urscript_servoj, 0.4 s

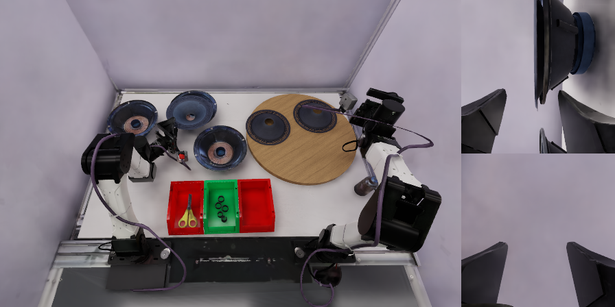R joints -22 84 56 15 1 -88, 425 -514 272, 90 -38 -23, 20 -12 97, 70. L joints 2 124 38 82 43 92, 470 231 98, 75 -66 -5, -5 2 -100, 60. Camera -112 10 856, 51 -1 -86, -1 -100 0
servoj([-0.3760, 1.4627, 0.9716, 0.2571, 0.0246, -1.5326]) # right
rq_move(50) # right
servoj([0.0325, 2.1619, 0.6691, 1.4233, 0.7559, 1.5985]) # left
rq_move(80) # left

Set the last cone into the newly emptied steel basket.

rq_move(49) # right
servoj([0.0124, 2.1620, 0.6677, 1.4107, 0.7282, 1.5977]) # left
rq_move(83) # left
